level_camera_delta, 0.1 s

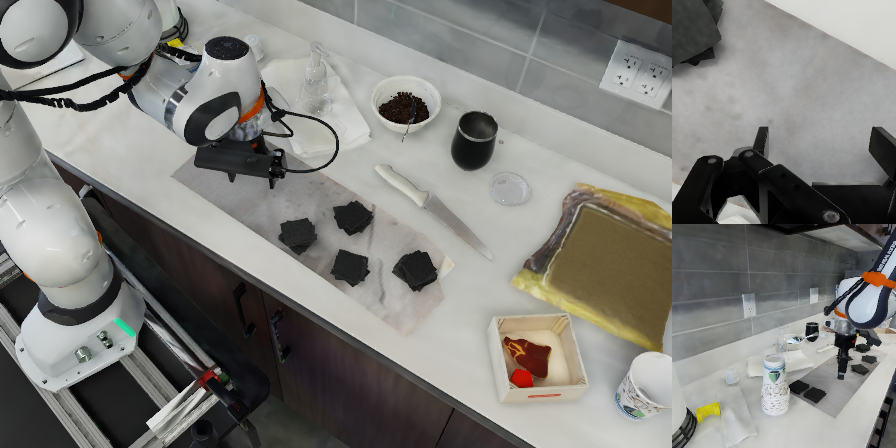R -166 1000 787, 1 100 0, -98 1 21, 76. Camera 1043, 0 82 57, 100 0 0

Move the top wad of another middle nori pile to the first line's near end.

R531497462500485501500
